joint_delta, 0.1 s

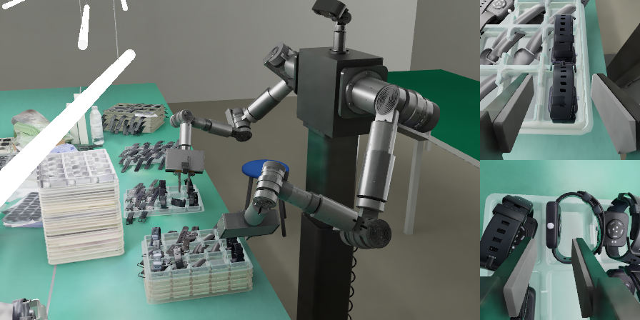R joints 127 -62 -105 -80 61 93 -66, 490 -284 71, 19 50 -85, 98 -18 12, 24. L joints -114 -67 101 -99 -73 101 65, 476 328 167, -3 -71 -70, -100 8 -4, 39. Camera 936 1619 903, -32 -88 -34, -94 34 0

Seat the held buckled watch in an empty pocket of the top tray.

R498498498502498495498498 L500500500500500500500499
